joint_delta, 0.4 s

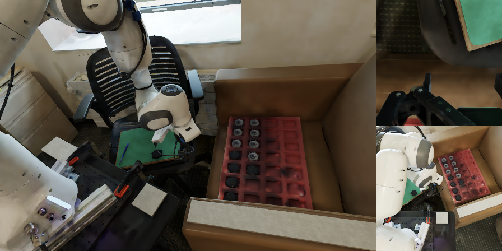R joints -13 64 3 -120 30 183 27, 440 -122 -211, -1 2 -100, 94 33 0, 82. Camera 21 -546 545, 52 48 -71, 52 -83 -19

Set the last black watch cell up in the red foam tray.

R544459530421536554532505
